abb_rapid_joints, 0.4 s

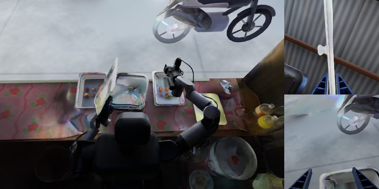R joints -102 -86 95 -102 -38 35 0, 623 -301 341, 91 3 -40, -4 -98 -18, 60. L joints -14 27 -26 -98 16 -80 -81, 299 142 415, 9 -26 96, 37 90 21, 11. Camera -139 -49 1292, 48 -3 -88, -3 -100 2
T_ROB_R: MoveAbsJ [-102.0,-86.2,95.0,-101.6,-38.0,34.5,0.4], vmax, fine, tool0;
T_ROB_R: g_MoveTo 59.9;
T_ROB_L: MoveAbsJ [-13.8,26.8,-26.1,-97.6,16.0,-79.7,-80.7], vmax, fine, tool0;
T_ROB_L: g_MoveTo 11.5;

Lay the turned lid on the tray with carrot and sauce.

T_ROB_R: MoveAbsJ [-104.2,-81.8,94.2,-102.2,-38.8,40.2,1.0], vmax, fine, tool0;
T_ROB_R: g_MoveTo 59.6;
T_ROB_L: MoveAbsJ [-13.5,15.2,-29.0,-99.8,29.8,-74.3,-93.0], vmax, fine, tool0;
T_ROB_L: g_MoveTo 0.0;
